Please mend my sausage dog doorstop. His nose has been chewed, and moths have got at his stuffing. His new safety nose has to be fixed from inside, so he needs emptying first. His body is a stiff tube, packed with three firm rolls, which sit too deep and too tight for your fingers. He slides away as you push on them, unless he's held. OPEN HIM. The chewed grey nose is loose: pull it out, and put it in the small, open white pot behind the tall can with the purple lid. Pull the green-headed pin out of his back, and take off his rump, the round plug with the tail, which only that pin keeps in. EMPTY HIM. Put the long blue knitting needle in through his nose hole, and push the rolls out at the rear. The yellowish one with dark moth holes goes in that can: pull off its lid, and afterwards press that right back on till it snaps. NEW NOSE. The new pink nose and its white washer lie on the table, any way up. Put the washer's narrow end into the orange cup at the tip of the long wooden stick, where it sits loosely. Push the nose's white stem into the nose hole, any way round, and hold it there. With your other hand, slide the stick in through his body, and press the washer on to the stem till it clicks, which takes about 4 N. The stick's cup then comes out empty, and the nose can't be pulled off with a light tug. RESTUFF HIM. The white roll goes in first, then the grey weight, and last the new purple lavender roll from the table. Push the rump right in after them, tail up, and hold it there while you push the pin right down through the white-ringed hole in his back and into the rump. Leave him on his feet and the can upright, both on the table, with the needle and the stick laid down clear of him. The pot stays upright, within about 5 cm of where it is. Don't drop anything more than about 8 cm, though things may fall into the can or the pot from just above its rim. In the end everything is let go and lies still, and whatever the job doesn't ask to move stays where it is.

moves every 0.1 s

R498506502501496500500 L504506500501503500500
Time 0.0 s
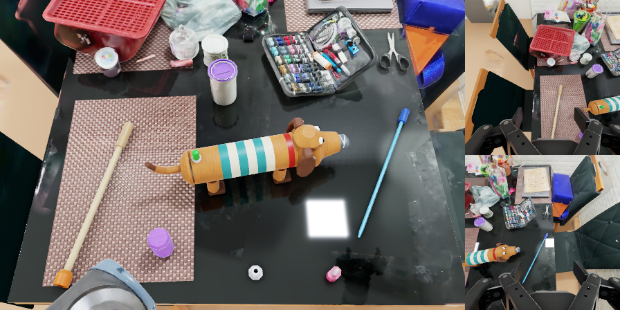C561 R592608346499588548600501500087 L406605348498587549600502500087

R496511504501492500500 L507513500502507500500
R490528510503481500491 L518531500504517499485
R485542514505471501491 L527547500506526499485
R480559520507460501482 L537565500508536497472
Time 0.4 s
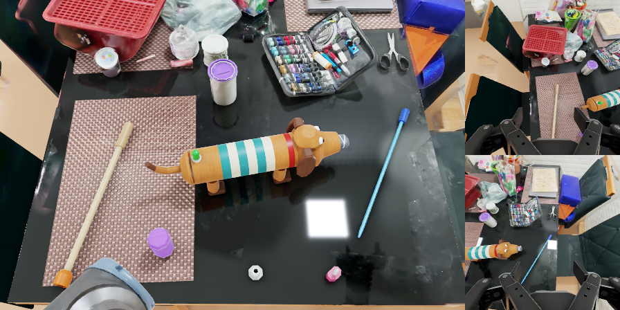C561 R590613348492587549599501514084 L409612348505586551599502488080

R476570524508453502482 L544578500510543496472
R474577526509448503480 L549587499511548495472
R473581526510445504482 L552591499511551494473
R472583526510443506481 L554593498511552492475
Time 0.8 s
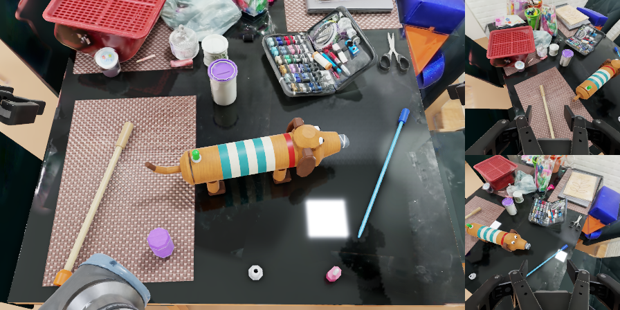C561 R583631354470584546585501553066 L421632348528581551587501451052

R472584526509443507482 L555594498511552491476
R472584525508443508487 L555594497509552489489
R472584525507443509488 L556594496508553489490
R472584525506443510495 L553590496507550489500
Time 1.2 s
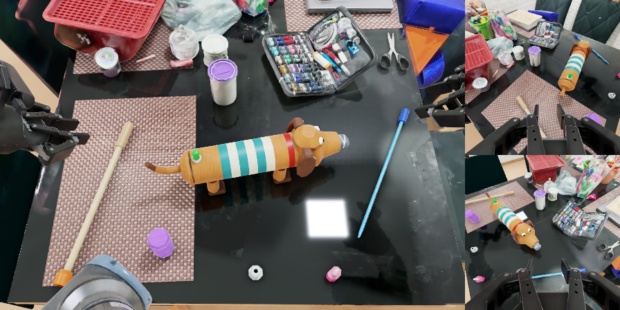C561 R576652361446579530550501587050 L434655348555575538557500418035

R473584526505443511500 L551586495506548489500
R474580525503445511500 L541570496504539491500
R476577523502448511500 L533555496503531492500
R480562519501458509500 L522536497501520495500
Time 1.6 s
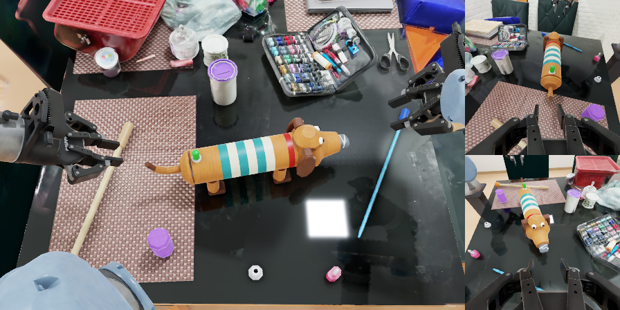C561 R570671366432573503505501600048 L444672347570568519526500403035

R484549515501467508500 L513522498501512497500
R489532510500479505500 L507512499500506498500
R494519506500487503500 L503506500500503499500
R497510503500493502500 L501503500
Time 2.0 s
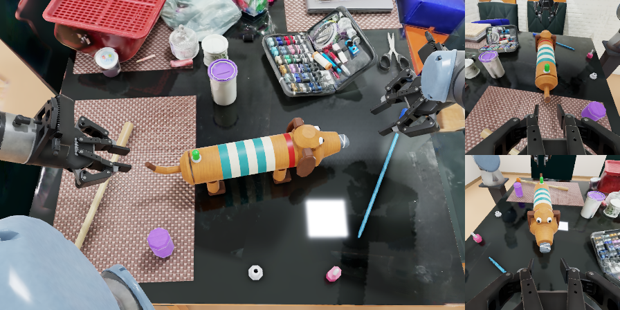C561 R567681369429570488484501599048 L446677347573567514519500402035

R498505502500497501500
R499502501
hold
hold
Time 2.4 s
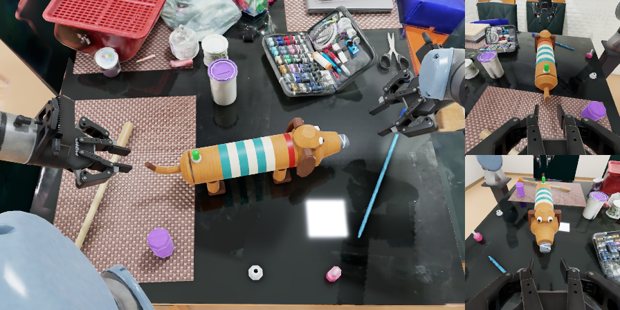C561 R566681369429569487482500598048 L446677347573567513518500402035

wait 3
R495505499 L505504500
R489511498 L510508501
R478522495 L520518502
R469532492 L530527503
R467534492 L536533504
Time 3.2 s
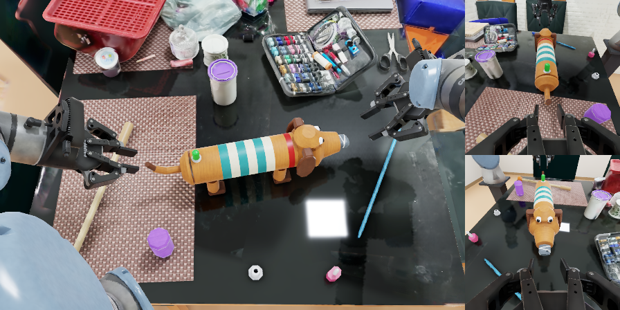C561 R562686369429569487482500598048 L450680348573567514518500402035

R467533492 L539537504
R472529493 L537534503
R476525494 L533531503
R483517495 L528525502
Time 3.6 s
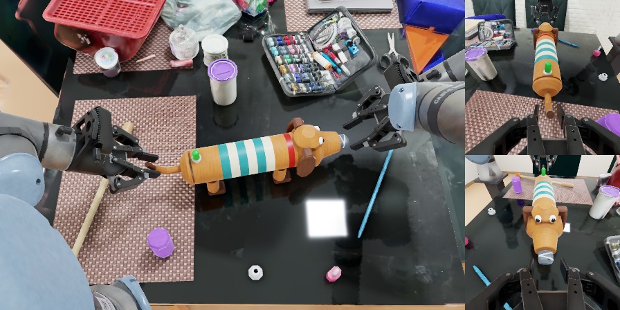C561 R555693367429569487482500598048 L459688349573567514518500402035

R489511497 L524522502
R494506498 L517515501
R497504498 L512510500
R499502499 L507506500
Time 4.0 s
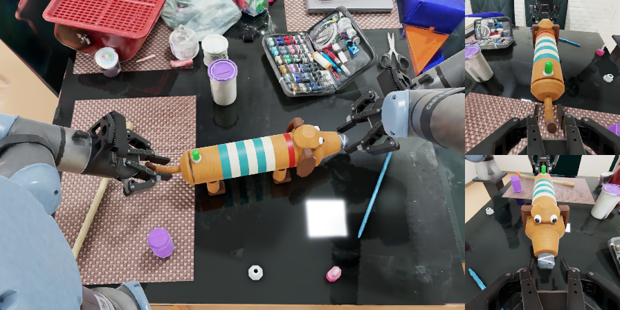C561 R553695367429569487482500598048 L463692350573567514518500402035

R500502499 L504503499
R500501499500500500460 L502502499500500500465
R500500499500500500460 L501501499500500500465
R500500499500500500460 L501501499500500500465
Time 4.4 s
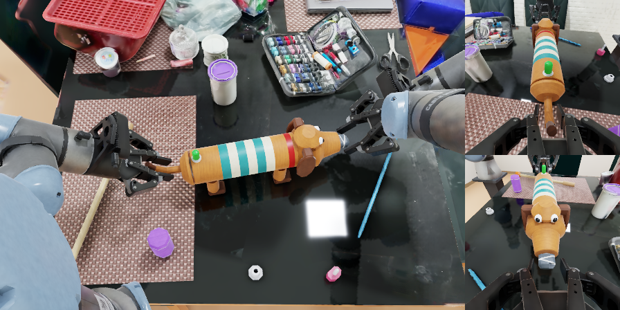C561 R553695367429569487482500598042 L464693350573567514518500402027

hold
R500499500500500500465 L500500499500500500481
R500499500500500500473 L500500500500500500485
R500499500500500500473 L500500499500500500485
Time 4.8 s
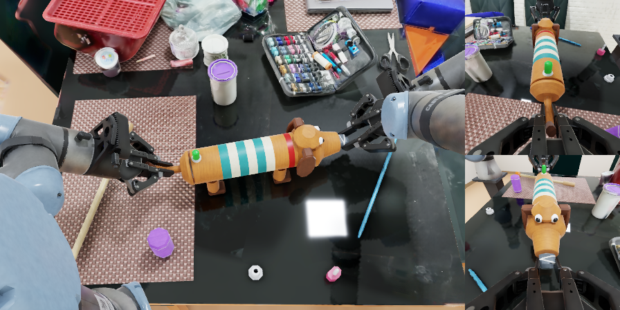C561 R553695367429569487482500598028 L464693350573567514518500402015

R508499501500500500473 L500500499500500500485
R515499503
R525498505
R532497508
R524494515501500498490
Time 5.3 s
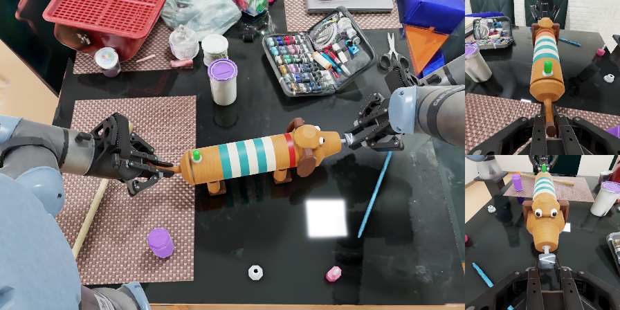C561 R557695367429569487482500598028 L464693349573567514519500402015

R515490521501501497490
R489482535501502494490
R466475548502504491490
R447470558502505489490
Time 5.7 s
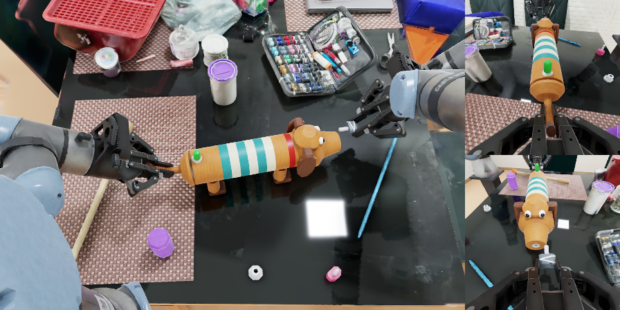C561 R556691375432572488483501599028 L464693349573567514518500402015

R434466566502505487490
R426467570502506487490
R422469572502506486490
R419475573502506486490
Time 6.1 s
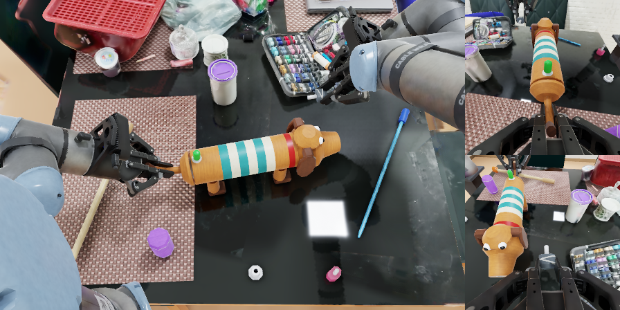C561 R540684391440580492488501599028 L464693349573567514518500402015

R418480573502506486490
R416486574502506486490
R415492573501506486490
R415496574501506486490
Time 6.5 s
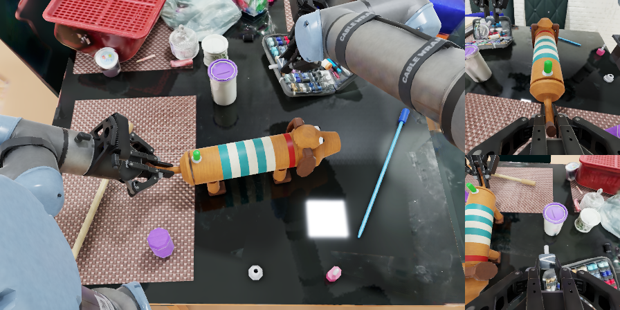C561 R520680408450586496493501600028 L464693349573567514518500402015

R414499574501506486490
R418505571501506486490
R422510569501506487490
R436518558501505490490
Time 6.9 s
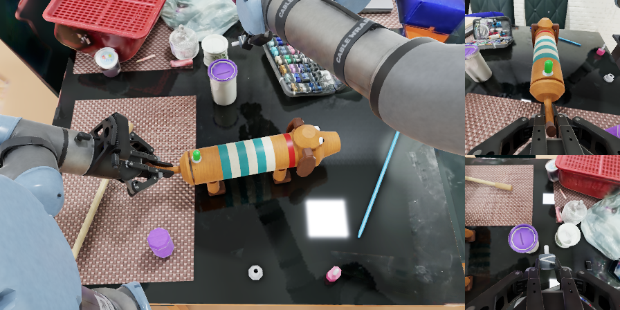C561 R500681426460592499498500600028 L464693349573567514518500402015

R448524549500504492490
R462531539500502494490
R472537532500502496490
R481537525
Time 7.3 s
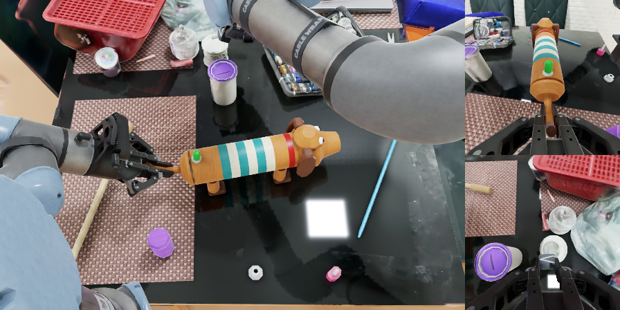C561 R489688436465594500500500600028 L464693349573567514518500402015

R487536519
R492526513500500499514
R496516508500500500514
R498509505500500500514
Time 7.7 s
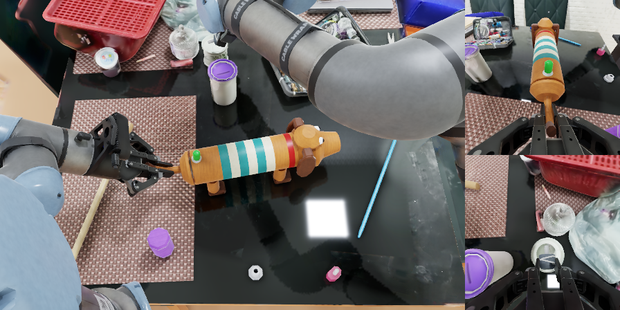C561 R487695439466594500501501600029 L464693349573567514518500402015

R499504503500500500514
R499501502500500500510
R500500502
hold
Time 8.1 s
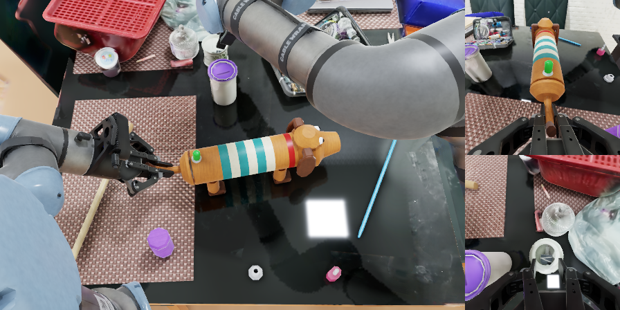C561 R486696440466594500501500600042 L464693349573567514518500402015

hold
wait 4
R502493500
R504486499
R507471492501499501500
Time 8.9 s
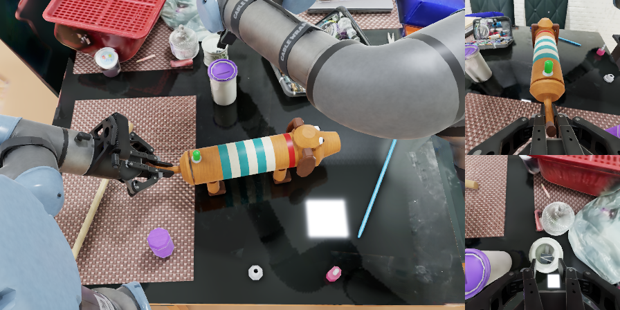C561 R487695440466594499501501600041 L464693349573567514518500402015

R510455485501499503500
R508453461501497508500
R506456438500496513500
R502462418500495517494
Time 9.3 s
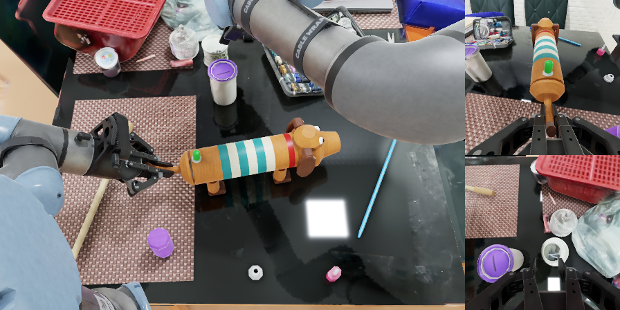C561 R489685432461592499499501600041 L464693349573567514518500402015

R500468404500494520494
R498473396500493522494
R497477391500493523490
R496481388499493523500
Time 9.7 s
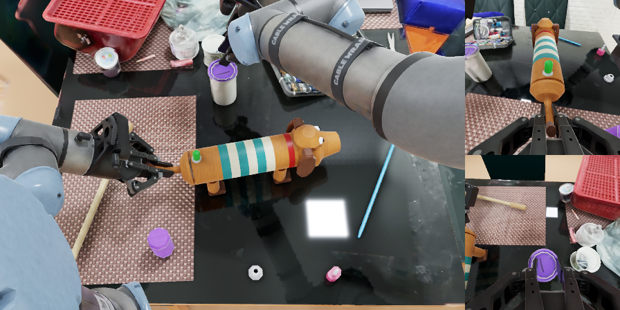C561 R489678408445584496494500600035 L464693349573567514518500402015

R496484387499493523500
R496488386498493523500
R496491386498492523500
R497493390497493522500
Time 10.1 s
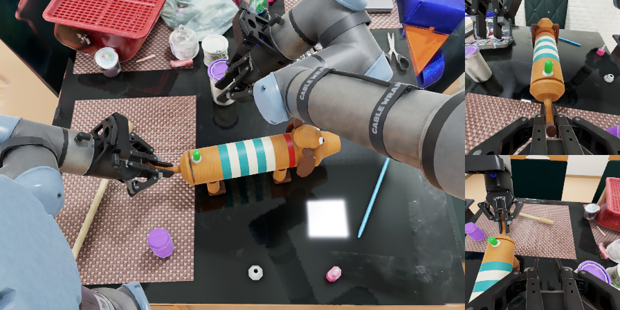C561 R488676381431572491488500599031 L464693349573567514518500402015

R497495395497493521500
R498496414498494517500
R499497432498495513500
R500497455499497509500
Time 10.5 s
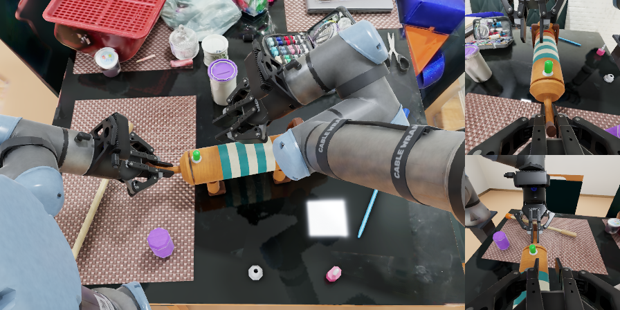C561 R487675360421560486483500598031 L464693349573567514518500402015

R500498473499498505500
R500498485
R500498492
R500498496
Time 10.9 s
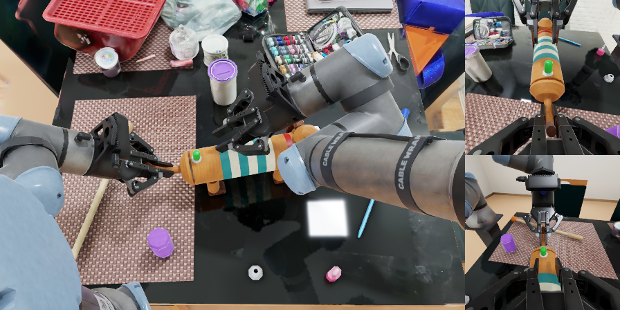C561 R487675355420558485481501598031 L464693349573567514518500402015

R500498498
R500499499
R499499499
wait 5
R497504500
R493507498
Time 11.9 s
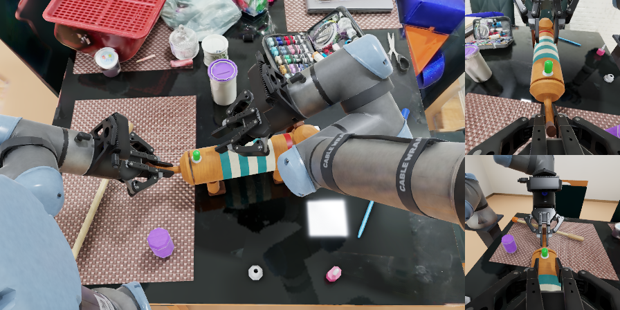C561 R487674354420557485481500598031 L464693349573567514518500402015

R485512496
R479518494
R476519493
R475520494
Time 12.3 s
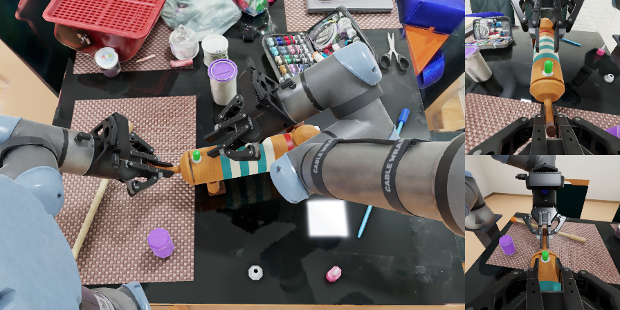C561 R483677353420557485481500598031 L464693349573567514518500402015

R478518494
R480516495
R486512497
R491508498
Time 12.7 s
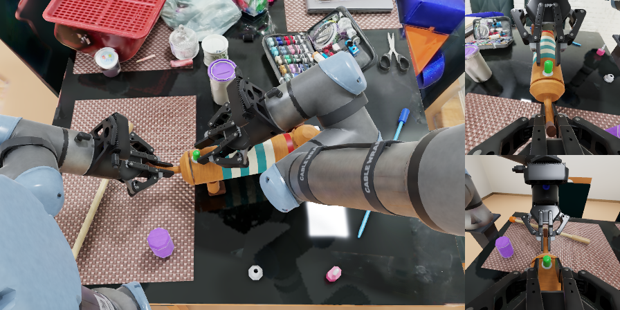C561 R478681352420557485481500598031 L464693349573567514518500402015

R495504500
R498502500
R499501500500500500469
R500501500500500500469
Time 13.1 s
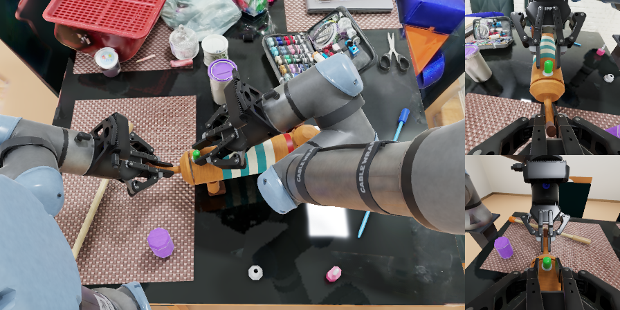C561 R477682352420557485481500598031 L464693349573567514518500402015

R500501500500500500469
hold
R500500500500500500482
R500500500500500500487
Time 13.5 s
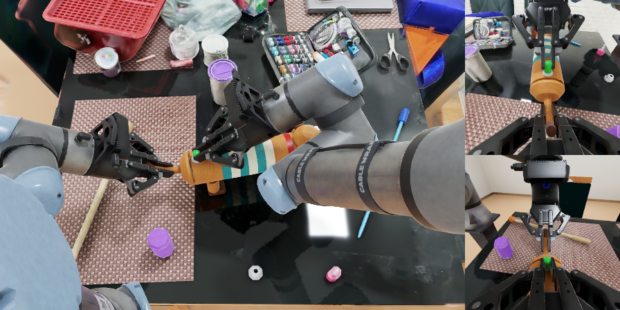C561 R477682352420557485481500598013 L464693349573567514518500402015

R500500500500500500487
R500493500500500500487
R500486500
R500471500
R500457500
R505450499501500499490
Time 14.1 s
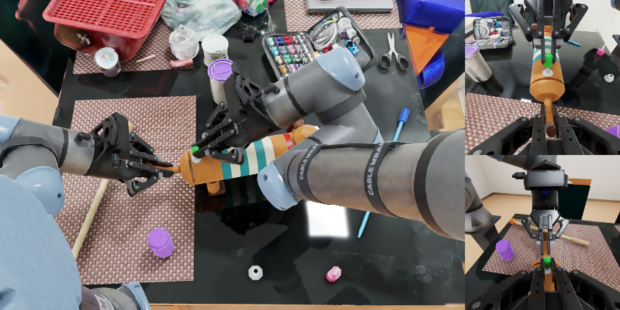C561 R477677352420558485481501598013 L464693349573567514518500402015

R509448498501499497490
R532458493503497489490 L493500499
R553468488504496482490 L486499498
R575477483506494475490 L474499496
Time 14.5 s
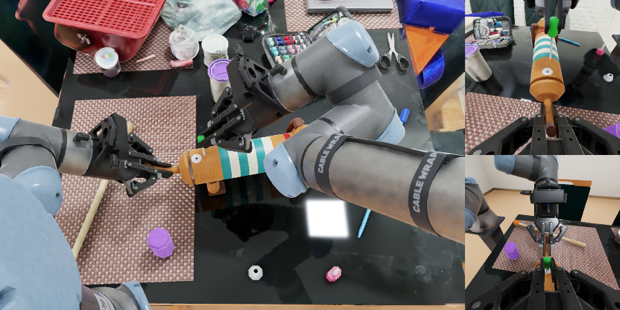C561 R483667351425564484480500598013 L462693349573567514518500402015

R591483479507493469490 L463498495500500501490
R601489476508492466490 L464498499498499508490
R606493475509491464490 L469497503497499515490
R607500475510490463490 L481497512495498528490
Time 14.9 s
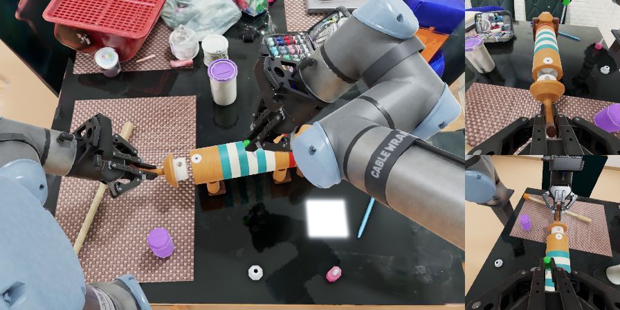C561 R505664346446583486474500597013 L455693348569571513519500402015

R606506475511490463490 L491496520493497539490
R604516476512490463490 L499495527491497547490
R602523477512490463490 L503493531491496552490
R599535478513491464490 L506491534491496555490
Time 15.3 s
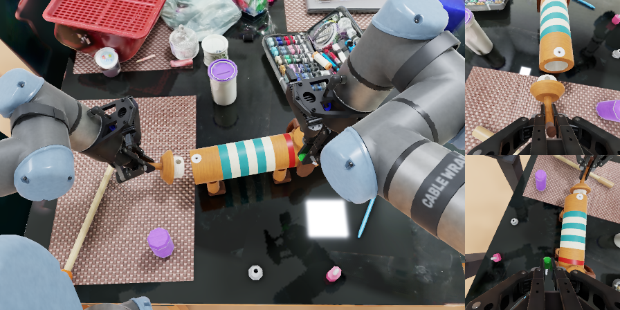C561 R530667341475596491466499594013 L453693353539592506520498402015

R597542479513491464490 L507490535491496556490
R594550480514491464490 L508489536490496557490
R592556481515491464490 L509489536490496557490
R591560482516491464490 L510489535489496557490
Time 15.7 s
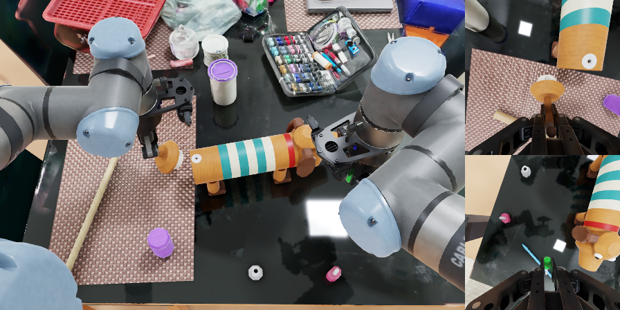C561 R553679336505600502459500591013 L454691361493600496524498403015

R590562482517491465490 L510489535488497557490
R587561483517491466490 L510489533488497555490
R584561484517491468490 L510489532488498553490
R566560488514493475490 L509499526490499542490
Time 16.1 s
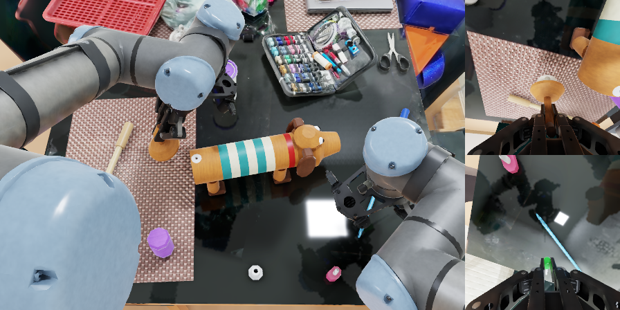C561 R574694332532593517453500588013 L456689368450585484528499404015

R548560491510494482490 L507510520493500532490
R530552495507496489490 L505518513496500520490
R518544496504498494490 L503524508498500511490
R510529497502499497515 L502519504499500506514
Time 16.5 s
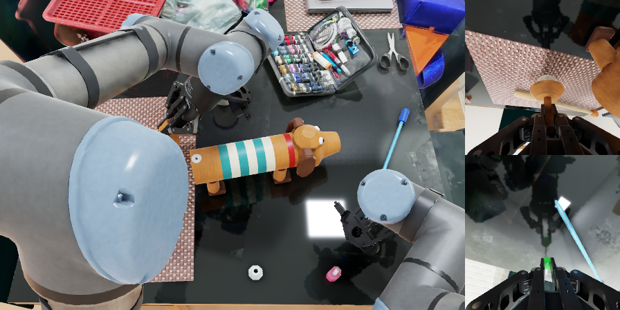C561 R583707331542587525449500586013 L458692372433572480528500404015

R505518498501500498515 L501514503499500503513
R503509499500500499515 L501508502500500501513
R502505499500500499515 L501504501500500501513
R501502499500500500508 L501502501500500500505
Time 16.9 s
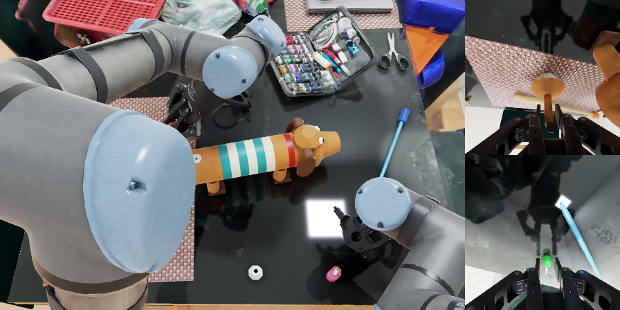C561 R583710331543587526449500586028 L458695372432571480528500404028

R501501499
hold
hold
hold
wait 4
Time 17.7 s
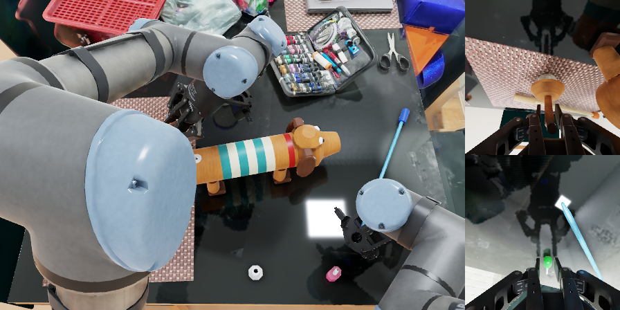C561 R584711331543587526449499586028 L458695372432571480528500404028

R497493498 L504493501
R494486497 L509487503
R483468499499501501509 L518475509501501495508
R473452503498502503509 L526466515503502490508
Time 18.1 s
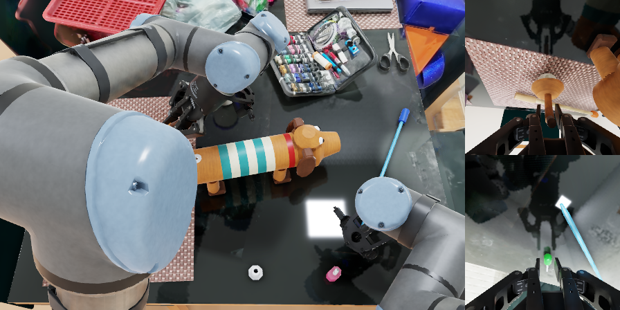C561 R582707330543587525449500586028 L460692373433571480528500404028

R460440517496505507538 L525466525506504477533
R450432531494508511538 L523469533509506465533
R443430544493511515540 L519475540511508454540
R438429553492512517540 L515479543513510448540
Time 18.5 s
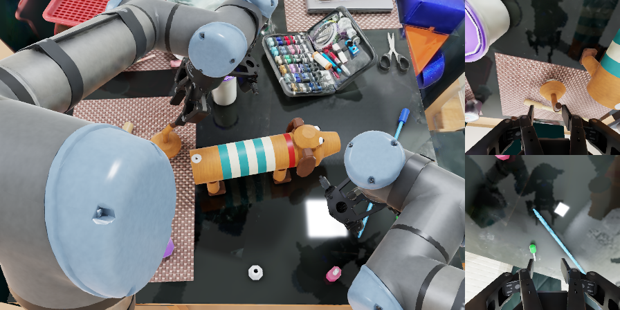C561 R571692336537591519454500589058 L466686380453587487525498403056

R435435560492513518537 L514483546513511444528
R432441564492513519523 L513486548513511442518
R429451568493513519514 L512490548511511441505
R426460571493513520511 L512493549510511440500
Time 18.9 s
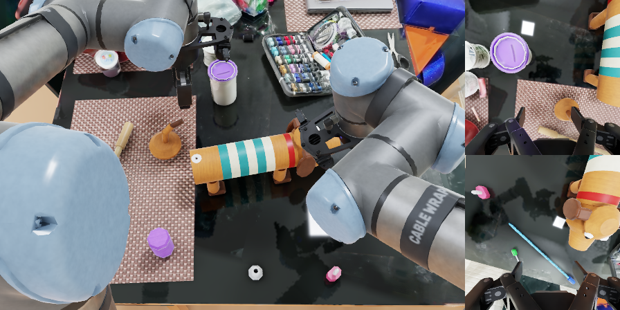C561 R554678350524597509464500593087 L469683391499600498515498401079

R423472574494514520500 L511496548509511440500
R421481577494514520500 L511499548508510440500
R419490579495514520500 L510502546506509442500
R417496580495514521500 L509504544504509444500
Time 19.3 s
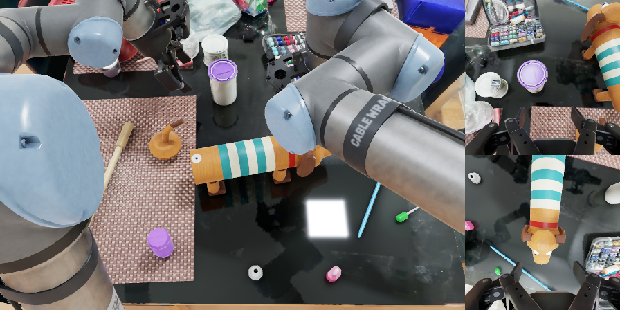C561 R535672368508600502476500597087 L472684402547588501505498400079

R416502581496513521500 L506503537503507454500
R416505581496513521500 L504502530502505463500
R416508581497513521500 L501501520501503476500
R416510581498514521500 L500501512501501486500
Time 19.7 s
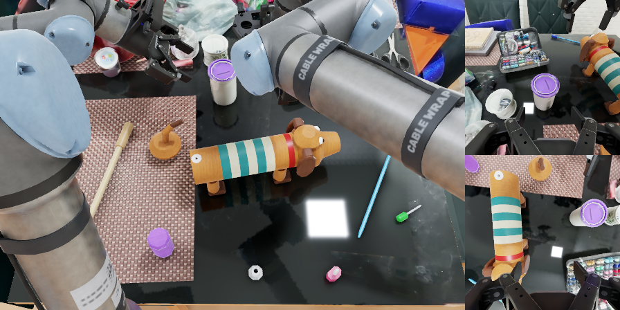C561 R515672387490600499487500599087 L474684410573568499500500400079

R419512578498513520500 L500501507500500493500
R422513575499513519500 L500500503500500496500
R437512561499510516500
R450510549499508512500
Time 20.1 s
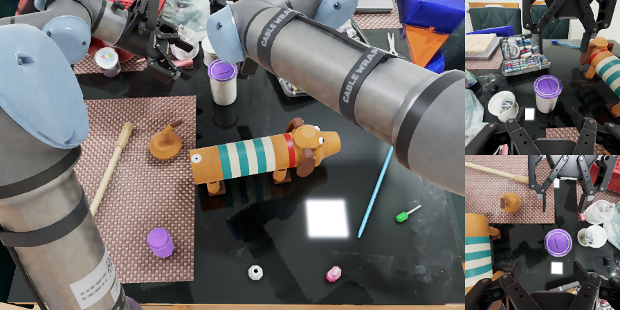C561 R496675404475597499497500600087 L474684411577564500499500400079

R467507532500505508500
R480505520500503505500
R489503511500502503500
R495502506
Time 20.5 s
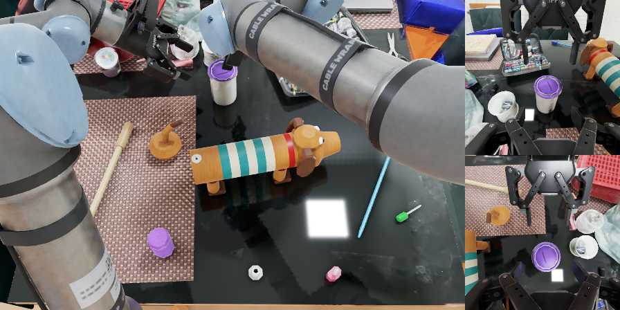C561 R490676410469595500500500600087 L474684411577564499499500400079

R497502503
R499502502
R499501501
hold
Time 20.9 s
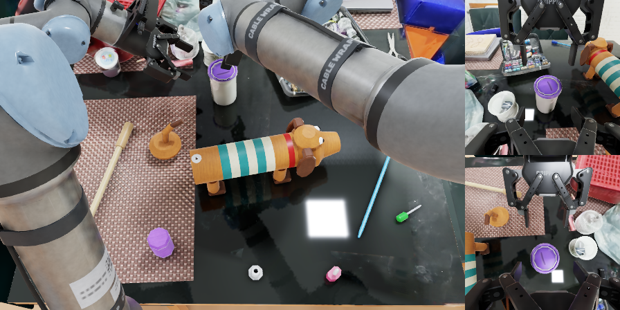C561 R490676411469595500501500600087 L474684411577564499499500400079

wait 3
R500506499 L504506500500502500500
R499511499 L509512500500504500500
R498521498 L518524499500507500500
R496531497 L525534499500510500500
R495533497 L531542498500512500500
